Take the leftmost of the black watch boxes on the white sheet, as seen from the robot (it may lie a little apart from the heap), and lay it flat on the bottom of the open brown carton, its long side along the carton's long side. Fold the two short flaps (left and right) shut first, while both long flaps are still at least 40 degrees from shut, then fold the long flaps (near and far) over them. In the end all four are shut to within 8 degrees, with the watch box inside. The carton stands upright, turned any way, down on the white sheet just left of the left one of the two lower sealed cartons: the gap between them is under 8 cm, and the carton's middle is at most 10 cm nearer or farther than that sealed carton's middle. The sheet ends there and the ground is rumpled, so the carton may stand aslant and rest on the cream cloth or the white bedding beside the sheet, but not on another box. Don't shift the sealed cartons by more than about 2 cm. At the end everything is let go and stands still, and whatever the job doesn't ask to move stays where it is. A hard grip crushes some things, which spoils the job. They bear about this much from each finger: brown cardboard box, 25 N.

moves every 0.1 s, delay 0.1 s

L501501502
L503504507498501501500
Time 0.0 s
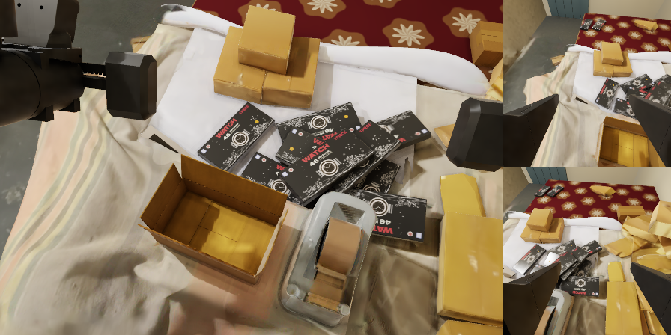C561 R573583310511566575599501485086 L455583330513566574599498485087

L506509514497503502500
L511513522496504503500
L514518528494505503500
L517524533493506504500
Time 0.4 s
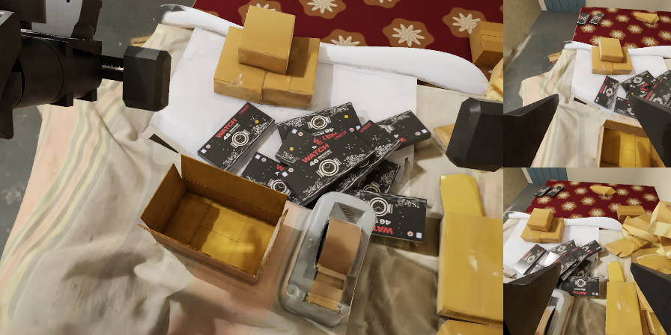C561 R573583310511566575599501485086 L459587336514570570598500481087

L521531536493508504500
L524538538492509505500
L526545538491509505500
L527551537491509505500
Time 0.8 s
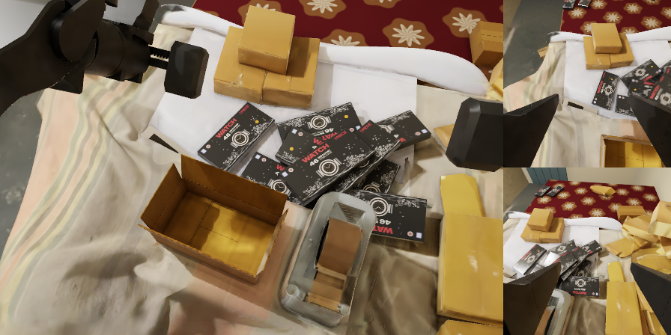C561 R573583310511566575599501485086 L467601350516578560596503471087

L528557535491510505500
L528563531490510505500
L528565527491510505500
L527567522491509505500
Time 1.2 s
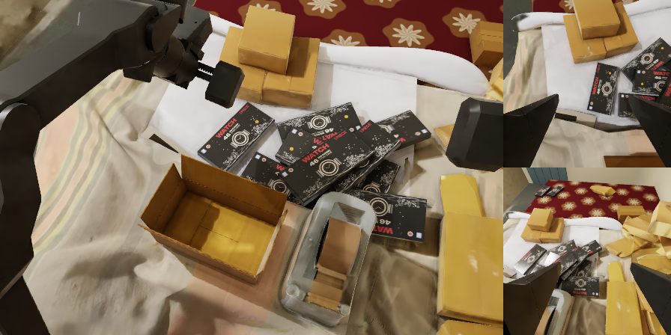C561 R573583310511566575599501485086 L478626363518587546590504457087

L524567516492509504500
L522565511493508504500
L520559506493508503500
L515552503494507503500
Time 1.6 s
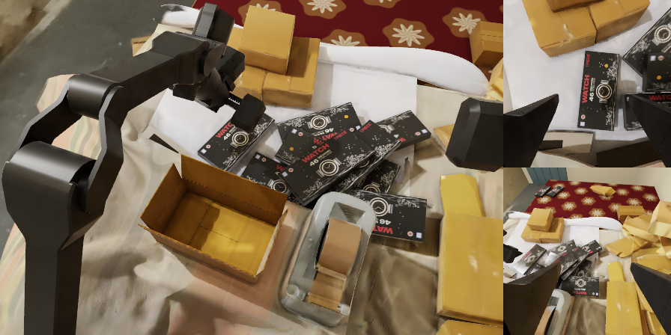C561 R573583310511566575599501485086 L487653368518593534584503446087

L512543501495505503500
L508532500497504502500
L505518501
L501507501
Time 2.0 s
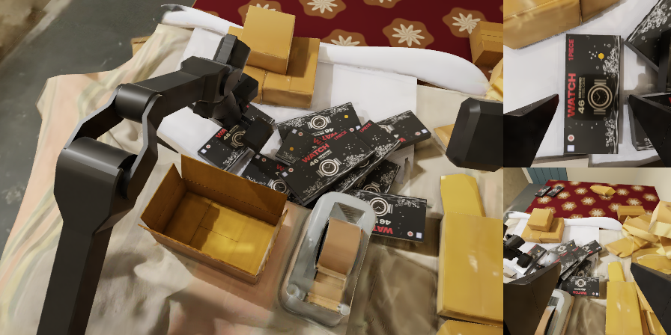C561 R573583310511566575599501485086 L491668368517595526581502441087

hold
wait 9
L501502501
L500505501500501501500
L499506502
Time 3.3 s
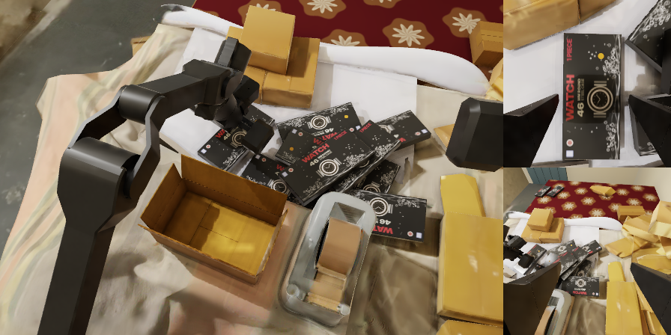C561 R573583310511566575599501485086 L492670368517595527580503440087

L499506502501500501500
L500504501
L500505500
L500504500
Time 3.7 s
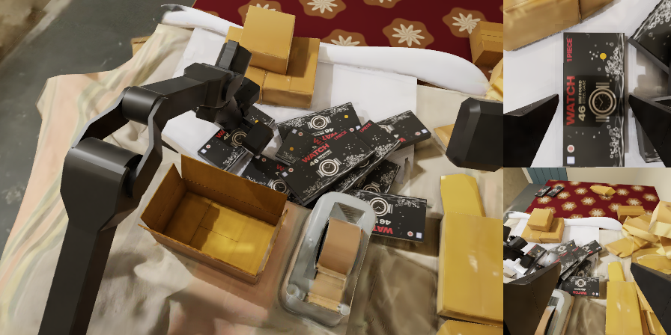C561 R573583310511566575599501485086 L492672369516595528580504439087

L500506500
L499506499
L499505499
L500505500
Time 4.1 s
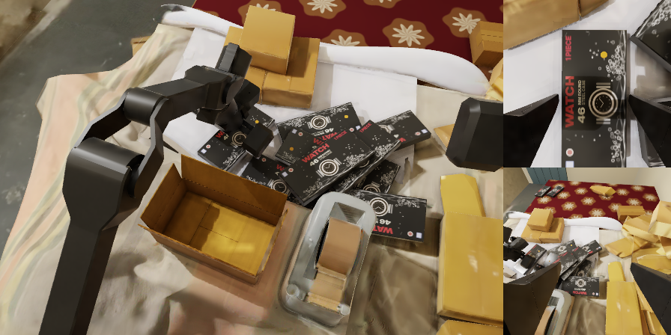C561 R573583310511566575599501485086 L492674369516595528580504439087

L500505500
L500506499
L500506499
L499505500
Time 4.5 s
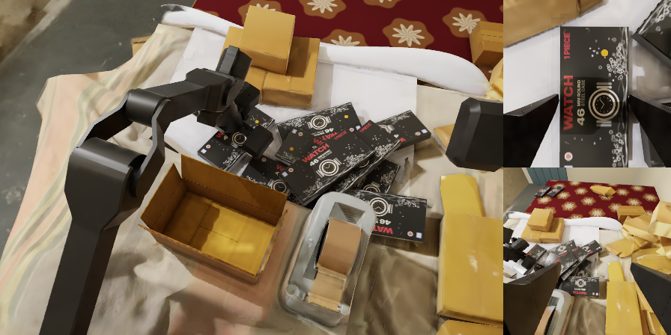C561 R573582310511566575599501485086 L492675369516595528580504439087

L500504499
hold
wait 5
L500501499500500500495
L499501500500500500495
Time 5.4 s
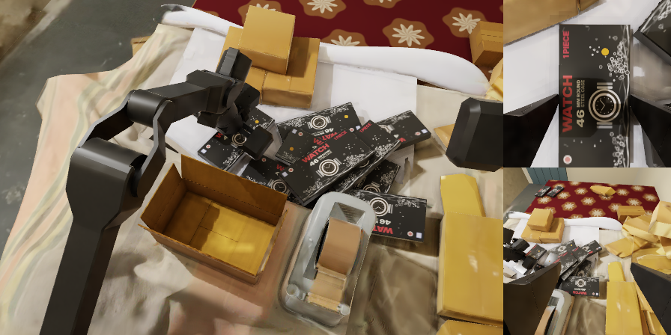C561 R573582310511566575599501485086 L492676369516595528580504439085

L500500500500500500490
L500500500500500500490
L500500500500500500490
L500500500500500500490
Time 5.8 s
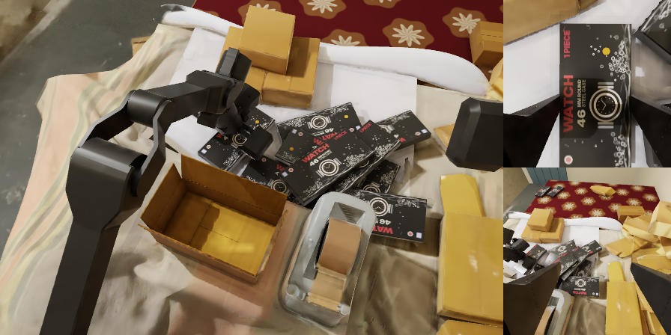C561 R573582310511566575599501485086 L491676369516595528580504440078

L500500500500500500495
L499500500500500500495
L500500500500500500495
L499500500500500500505
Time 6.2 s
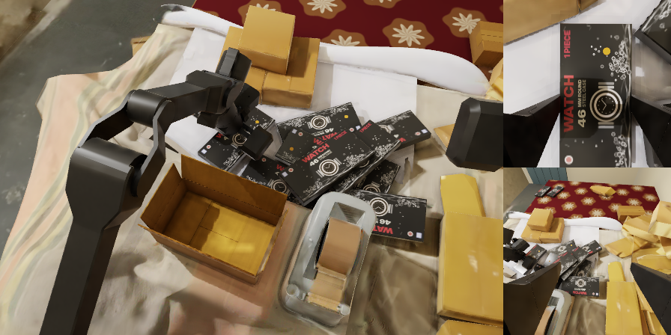C561 R573582310511566575599501485086 L491676369516595528580504440077

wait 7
L500494500500501501500
L495481499499504502500
L492458500499508502500
L488439498500511503500
L484428493500512503500
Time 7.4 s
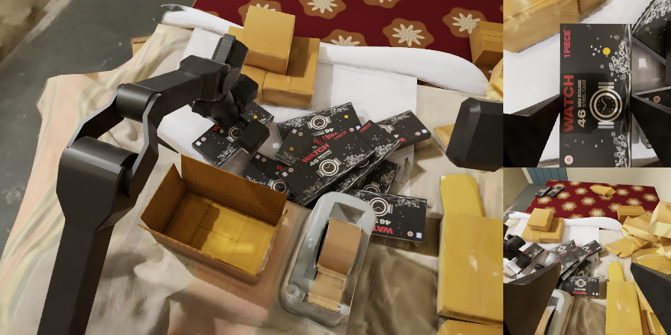C561 R573582310511566575599501485086 L489666368516596525575505434077

L482425485499513504500
L481427480499513503500
L482434479500512503500
L486449480499509502500
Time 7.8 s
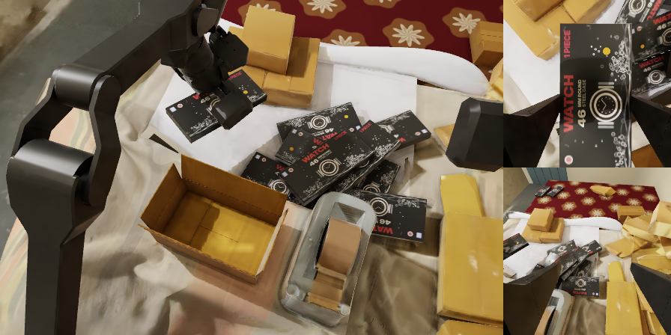C561 R573582310511566575599501485086 L482637363516597521561507421077

L490468486499505501500
L496486494
L500496500
hold
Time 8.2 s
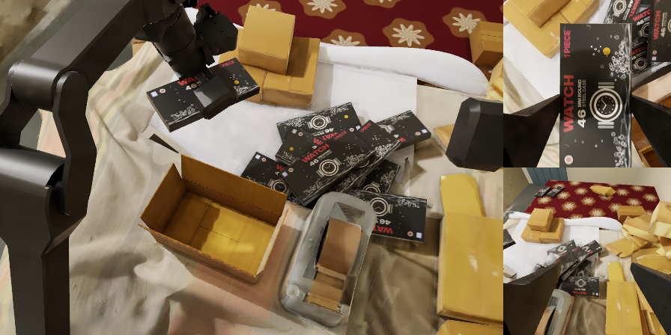C561 R573582310511566575599501485086 L479626359516597518556506417077

hold
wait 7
L502499494500504501500
L510496478499512504500
L517494456498522507500
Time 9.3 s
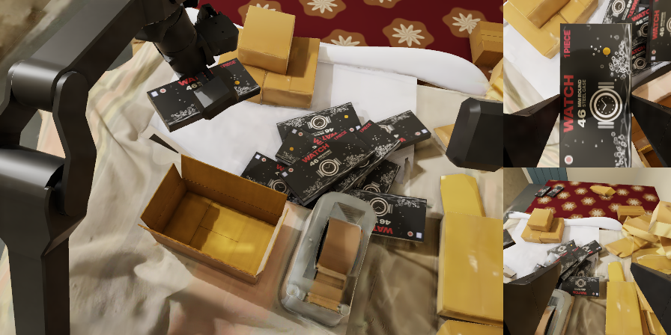C561 R573582310511566575599501485086 L480625357516597518553507416077

L521492437497531509500
L517494424495537510500
L511495419495540511500
L504497420495540510500
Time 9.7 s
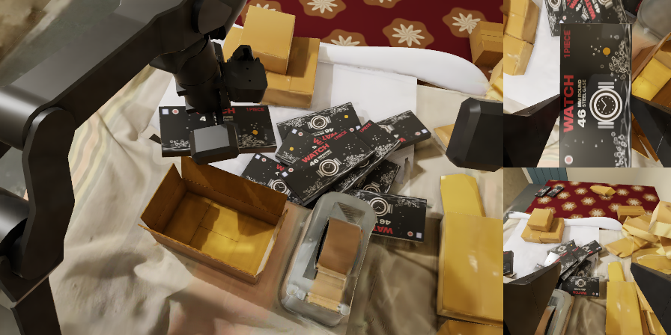C561 R573582310511566575599501485086 L487621332511599507510505401077

L497500428496535509500
L494502444497528507500
L495502465498518504500
L497501487499507502500
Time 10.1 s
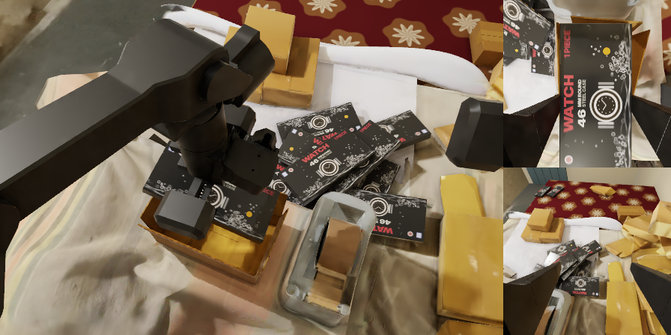C561 R573582310511566575599501485086 L487620306502600498465499406077

L499500498
hold
hold
hold
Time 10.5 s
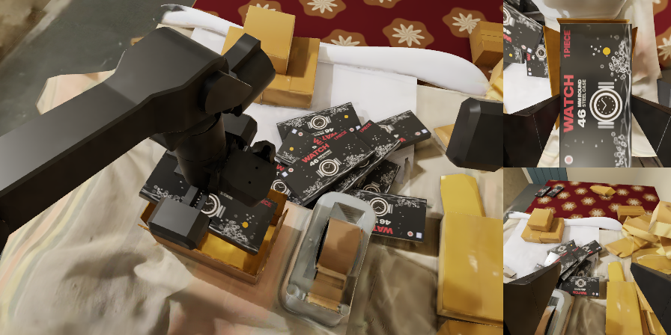C561 R573582310511566575599501485086 L486620304501600498462498407077

L499506500
L500511500
L500513500500501500500
L500514501
L500514500
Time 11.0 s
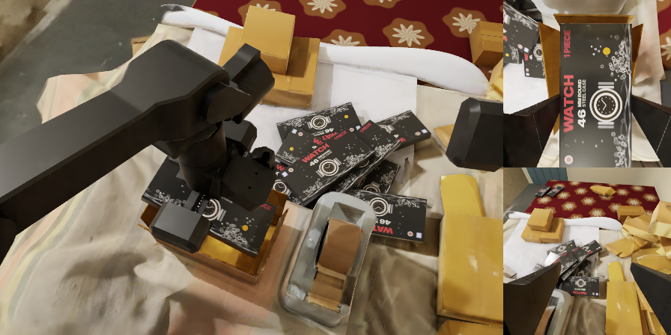C561 R573582310511566575599501485086 L486624304501600498462498407077

L500514500
L500514500
L500514500
L500514499
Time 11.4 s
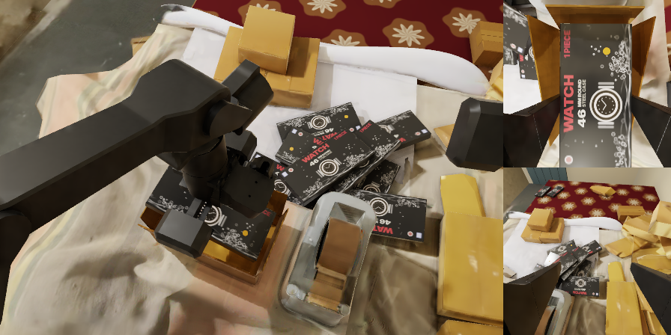C561 R573582310511566575599501485086 L486630304501600498462498408077

L500513500
L500513500
L500514500
L500514500
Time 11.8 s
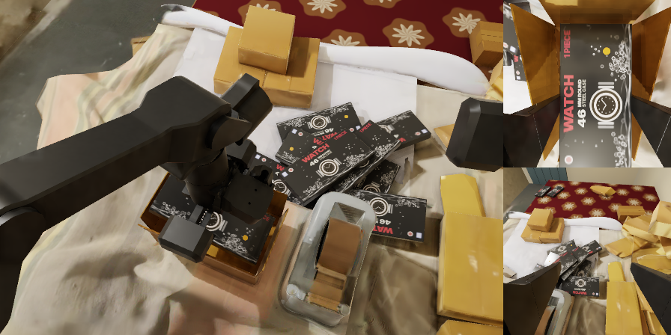C561 R573582310511566575599501485086 L486635304501600498462498408077

L500514500
L500509500
L500507500
L500508500
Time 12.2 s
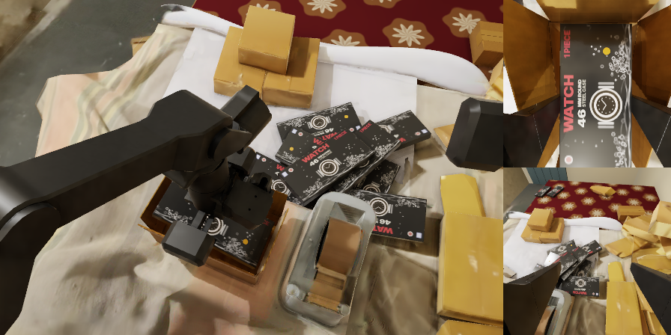C561 R573582310511566575599501485086 L486640304501600498462498408077

L500509500
L500508500
L500507500
L500507500
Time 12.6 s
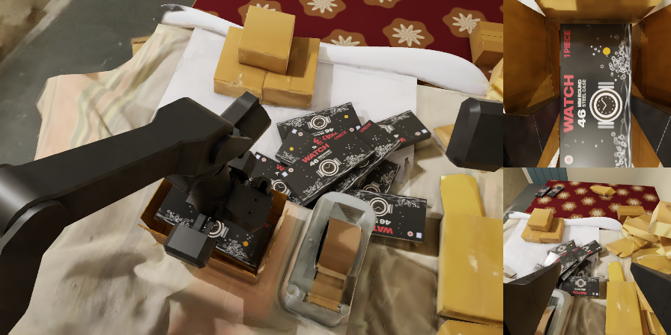C561 R573582310511566575599501485086 L486643304501600498462498408077

L500507500
L500506500
L500505500
L500505500
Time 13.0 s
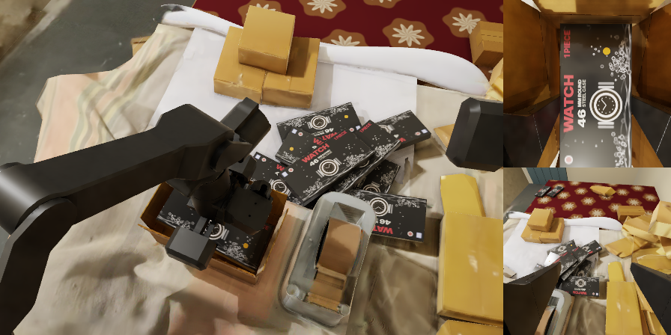C561 R573582310511566575599501485086 L486645304501600498462498408077

L500505499
L500505499
L500504499
L500505500
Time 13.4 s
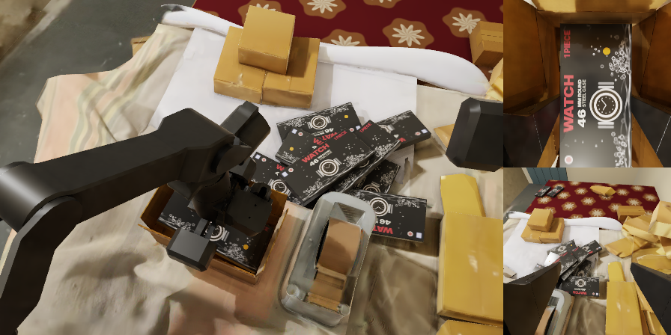C561 R573582310511566575599501485086 L486647304501600498462498408077

L500505500
L500505499
L500504500
L499504500
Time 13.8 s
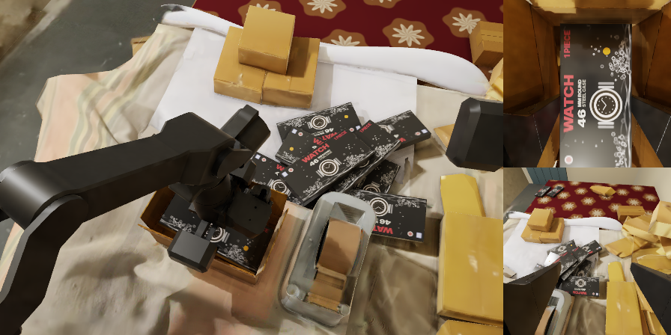C561 R573582310511566575599501485086 L486649304501600498462498408077

L499505499
L500503500
hold
hold
